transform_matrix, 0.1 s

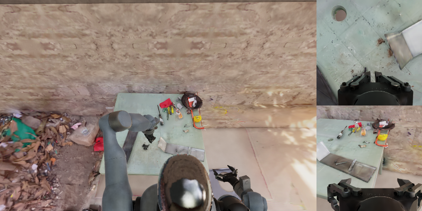R 292 -326 176, 77 23 -59, 25 -97 -4, 103. L 522 135 65, 1 -1 -100, -66 -76 0, 11. Camera -84 56 1256, 64 1 -77, 1 -100 -1
right matrix: 0.580 0.252 0.774 0.292 0.117 -0.967 0.227 -0.326 0.806 -0.041 -0.590 0.176; gripper: 0.103
left matrix: 0.755 -0.656 0.010 0.522 -0.656 -0.755 -0.006 0.135 0.011 -0.002 -1.000 0.065; gripper: 0.011

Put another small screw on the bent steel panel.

left matrix: 0.737 -0.676 0.011 0.525 -0.676 -0.737 -0.005 0.141 0.011 -0.004 -1.000 0.058; gripper: 0.010
